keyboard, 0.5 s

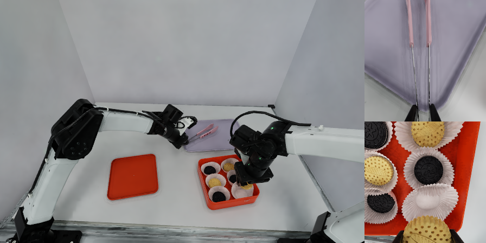R 224 558 344, -2 99 13, 98 -1 17, 46. L 19 601 571, 51 78 36, 59 -1 -81, 13. Camera 655, 1 64 76, 100 -1 0

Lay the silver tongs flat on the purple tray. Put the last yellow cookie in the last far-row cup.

R> x16 L> d22 f9 w10 e4 x13
